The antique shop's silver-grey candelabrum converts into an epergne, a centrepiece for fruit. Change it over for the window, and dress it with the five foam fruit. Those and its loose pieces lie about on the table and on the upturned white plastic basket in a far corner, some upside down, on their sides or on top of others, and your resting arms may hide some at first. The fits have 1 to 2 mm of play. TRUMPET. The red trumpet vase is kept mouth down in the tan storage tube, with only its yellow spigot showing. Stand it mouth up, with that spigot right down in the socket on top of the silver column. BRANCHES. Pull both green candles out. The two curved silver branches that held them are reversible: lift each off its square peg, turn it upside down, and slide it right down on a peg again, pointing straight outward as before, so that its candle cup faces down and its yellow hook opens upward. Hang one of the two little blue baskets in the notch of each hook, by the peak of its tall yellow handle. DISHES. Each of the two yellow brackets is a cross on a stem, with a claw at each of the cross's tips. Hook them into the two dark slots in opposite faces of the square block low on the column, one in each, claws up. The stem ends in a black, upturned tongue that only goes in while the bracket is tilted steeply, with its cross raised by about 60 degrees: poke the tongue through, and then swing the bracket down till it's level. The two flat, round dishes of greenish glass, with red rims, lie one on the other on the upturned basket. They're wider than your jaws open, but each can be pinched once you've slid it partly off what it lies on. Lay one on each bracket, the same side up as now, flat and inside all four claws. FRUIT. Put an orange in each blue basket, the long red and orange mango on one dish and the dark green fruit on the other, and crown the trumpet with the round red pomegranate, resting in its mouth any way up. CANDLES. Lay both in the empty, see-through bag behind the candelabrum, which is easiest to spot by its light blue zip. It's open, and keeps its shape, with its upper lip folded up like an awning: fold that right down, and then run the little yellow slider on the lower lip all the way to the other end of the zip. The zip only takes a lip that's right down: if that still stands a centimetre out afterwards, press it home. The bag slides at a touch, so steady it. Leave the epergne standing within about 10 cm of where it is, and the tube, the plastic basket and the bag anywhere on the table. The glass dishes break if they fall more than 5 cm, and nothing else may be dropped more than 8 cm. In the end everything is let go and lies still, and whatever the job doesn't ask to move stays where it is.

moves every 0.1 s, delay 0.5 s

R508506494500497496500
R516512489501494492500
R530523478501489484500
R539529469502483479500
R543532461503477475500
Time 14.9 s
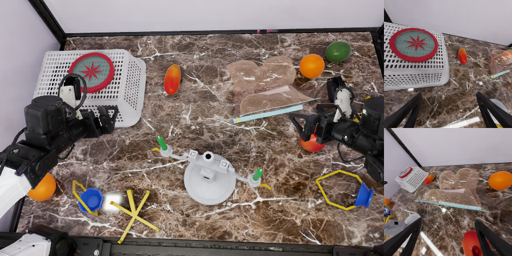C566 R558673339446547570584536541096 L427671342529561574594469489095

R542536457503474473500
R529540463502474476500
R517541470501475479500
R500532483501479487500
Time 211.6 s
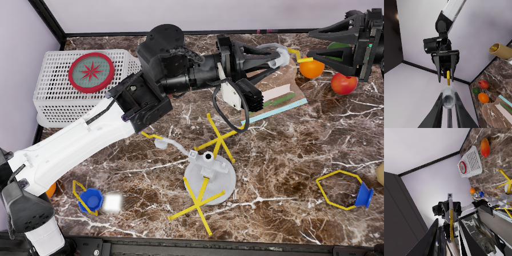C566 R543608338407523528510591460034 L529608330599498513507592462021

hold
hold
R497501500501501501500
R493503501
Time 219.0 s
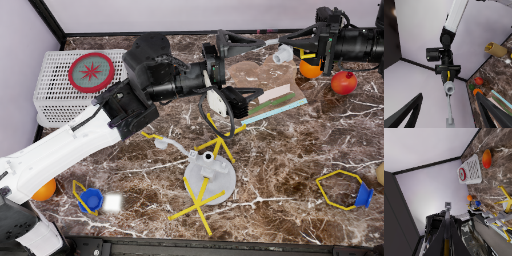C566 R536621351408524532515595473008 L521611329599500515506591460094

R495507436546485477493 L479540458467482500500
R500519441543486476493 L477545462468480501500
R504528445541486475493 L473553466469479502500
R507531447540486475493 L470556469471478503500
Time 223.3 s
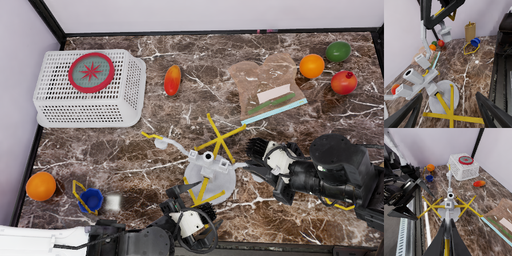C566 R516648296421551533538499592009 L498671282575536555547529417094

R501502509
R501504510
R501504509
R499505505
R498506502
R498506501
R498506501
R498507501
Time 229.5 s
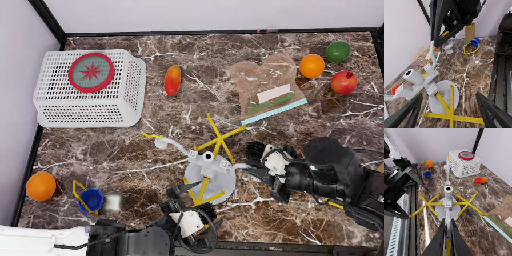C566 R517659298422553533538499592022 L498671282575536555547529417094

R494484502503499506500
R494484502503499506500
R494485502503499506500
R494485502503499506500
R495486502503499505500
R496488501502499504500
R497491500502499503500
R498492500
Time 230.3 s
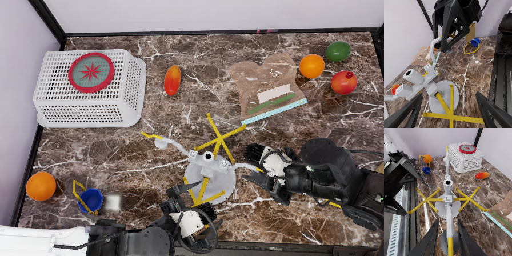C566 R518662298423556532539500592033 L498671282575536555547529417094

R499494500
R499495500
R500496500
R500496500
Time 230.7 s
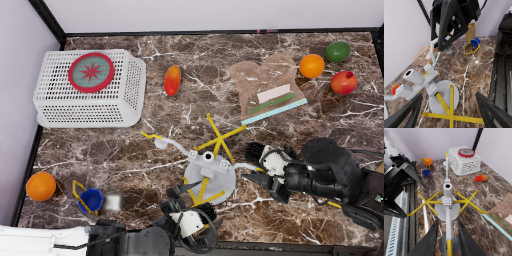C566 R517660299422553533538499592033 L498671282575536555547529417094

R500496500
R500497500
hold
hold
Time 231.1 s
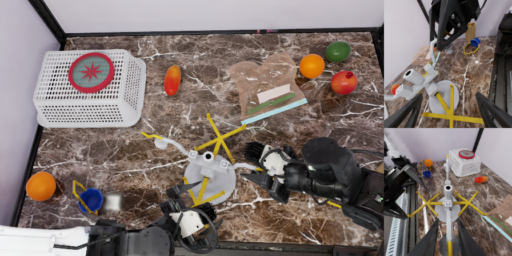C566 R517659299421552533538499593033 L498671282575536555547529417094

hold
hold
hold
hold
hold
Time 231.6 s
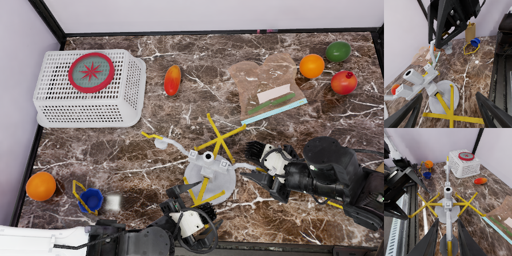C566 R517658299421551533538498593033 L498671282575536555547529417094

hold
R509497497499501500519 L491491506499498500500
R517492494499501500519 L483482511498496501500
R524488491499500500512 L465466519497493501500
R528489490 L449451525495490500500
R520493495492504500500 L435453530493487500500
R510495499486508502500 L428464531492486503500
R501491505476515508500 L427484536489485507500
R499486509468522513500 L429497540487484509500
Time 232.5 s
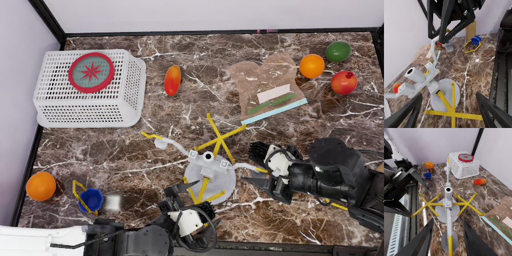C566 R519655298420549534538498592051 L496669283574538556547530417094

R504491517463529514500 L432504545485483508500
R511497524460535512500 L435505545484483506500
R525517532462541505500 L435504540483483502500
R538532539463545498500 L435501534483484499500
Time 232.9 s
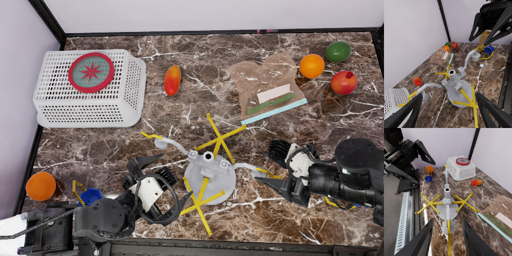C566 R524648296419546536541502591052 L478649295568536564560524423094

R553546540467548492500 L432498524484484496500
R562551539469549488500 L432496517485484493500
R571551532473550486500 L444496506488488493500
R576548527475550485500 L457496499490492493500
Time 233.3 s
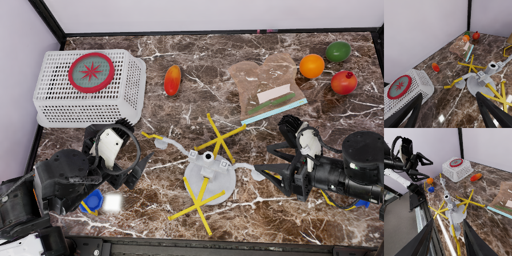C566 R524642299420544541557534575052 L456646313549547574576520438094

R582544518478551484500 L481499493493499495500
R586541512480552483500 L496501492496503497500
R589536504482552481500 L504502493498505499500
R592531498484552480500 L505501495499504499500
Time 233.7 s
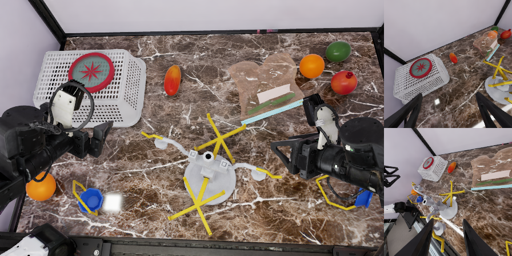C566 R538650310443561555582548532052 L431643326530556577591508459094

R595523490486553478500 L503500496500503500500
R597517483488553477500 L503499497
R598509475490552474500 L502499497
R598503468492551472500 L501499498
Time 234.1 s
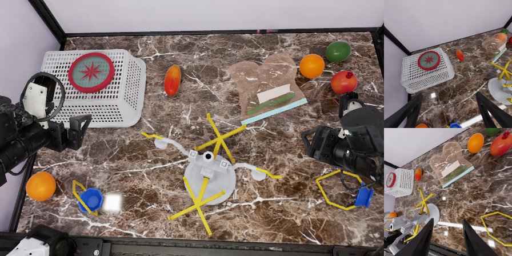C566 R559660316477577560590540483052 L422643327527560576594501465094

R595500466493546471500
R591499466494542471500
R571504476495529477500
R551511484495517482500
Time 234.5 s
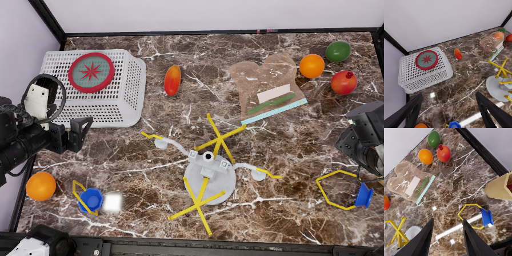C566 R582665314515585551576523439052 L423643326529560574593500463094

R530514488494507486500
R519511491495503489500
R513505493496501491500
R513504492496501491500
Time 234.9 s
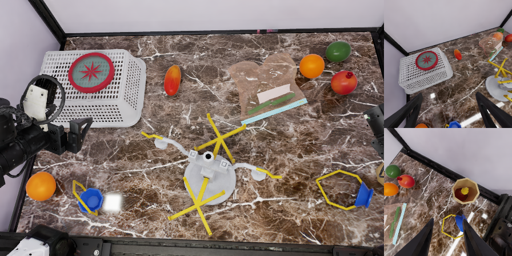C566 R606665307549581533545509411052 L423642326530560575593501463094

R513504491495502492500
R513505490494502491500
R511504491495502492500
R508503493495501494500
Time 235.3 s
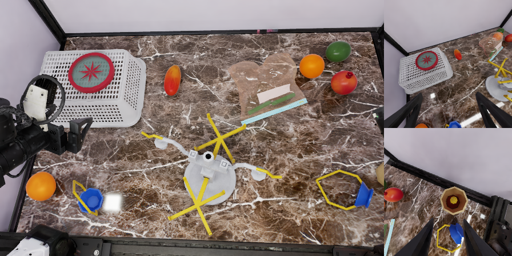C566 R613667306557578527537505407052 L423642326530560575593501463094

R505502495497501496500
R503501497497500498500
R501501498
hold
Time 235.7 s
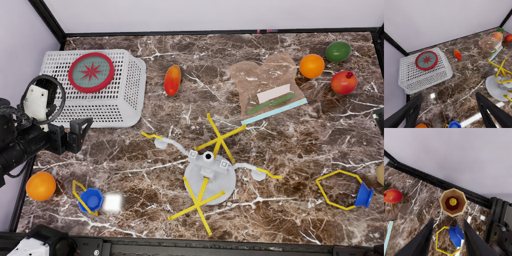C566 R614667305559576526536504407052 L423642326530560575593501462094

hold
hold
hold
hold
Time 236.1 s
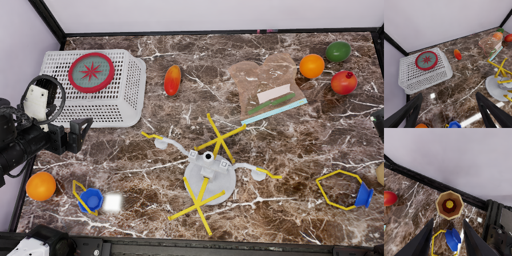C566 R616668304563574524536500407052 L423642326530560575593501462094

R501504501501501501500
R503508502501503501500
R509517505501504501500
R513524508501505501500
R516528512502503501500
R516527516503501502500
R512521517505499502500
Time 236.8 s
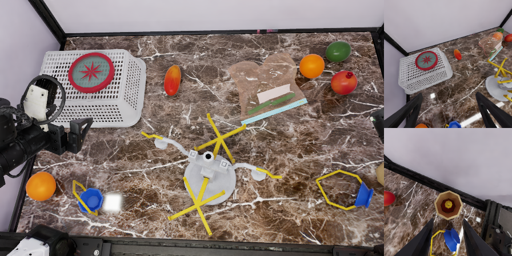C566 R616668304563574522535498407052 L423642326530560575593501462094

R507515518505497503500
R501509516505496503500
R497505514505497503500
R495504511504498503500
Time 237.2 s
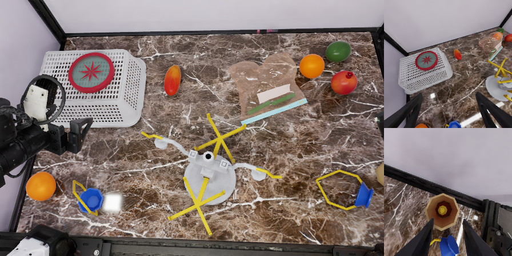C566 R622675302565574515529494405052 L423643326530560575593501462094

R495503509504498504500
R495503507503498503500
R495503506503499503500
R496503505503499503500
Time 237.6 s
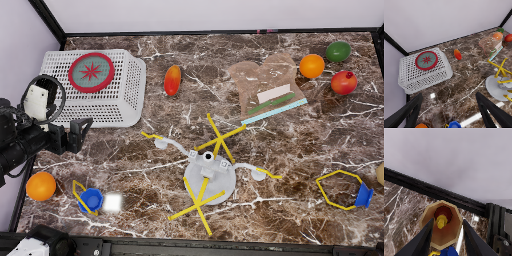C566 R626680304566573516529494405052 L423643326530560575593501462094

R496502504502499503500
R497501502
hold
hold
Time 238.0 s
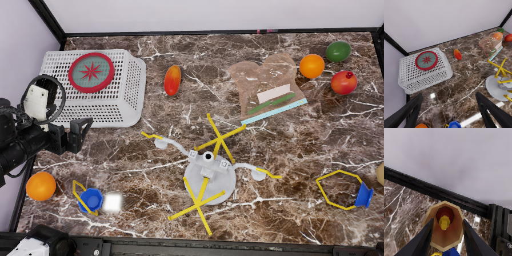C566 R626680306566573518530496405052 L423643326530560575593501462094

hold
hold
hold
hold
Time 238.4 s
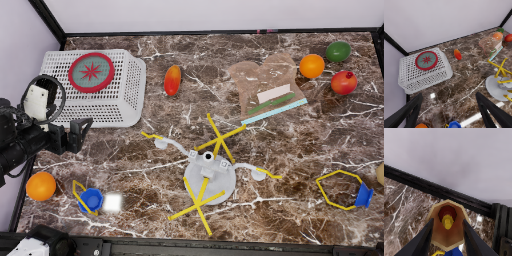C566 R625681307563575520531498405052 L423643326530560575593501462094

R501499500500500499460
R501499500500500499460
R501500500500500499463
R501499500500500499487
R501500500500500499491
